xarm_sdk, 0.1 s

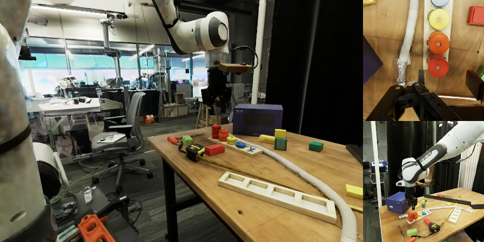R 616 139 121, 2 -3 -100, -99 11 -2, 56. Camera 63 -302 246, 62 75 -22, 76 -65 -3
arm.set_servo_cartesian([616.3, 139.4, 121.3, -178.9, -1.3, -96.3])
arm.set_gripper_position(572)

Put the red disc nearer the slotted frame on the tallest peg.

arm.set_servo_cartesian([617.8, 144.7, 140.2, -180.0, -0.4, -96.3])
arm.set_gripper_position(575)
